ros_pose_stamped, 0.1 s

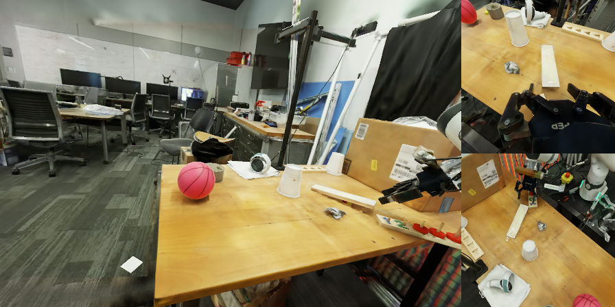R 474 -146 71, 60 35 -72, 49 -87 0, 81. Camera 91 535 330, 91 -30 -29, -28 -95 13
pose: {position: {x: 0.4744, y: -0.1456, z: 0.0707}, orientation: {x: -0.896, y: -0.236, z: -0.362, w: 0.098}}
gripper: {position: 0.0812}

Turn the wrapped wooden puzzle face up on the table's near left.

pose: {position: {x: 0.4882, y: -0.1465, z: 0.0664}, orientation: {x: -0.888, y: -0.231, z: -0.386, w: 0.099}}
gripper: {position: 0.0810}
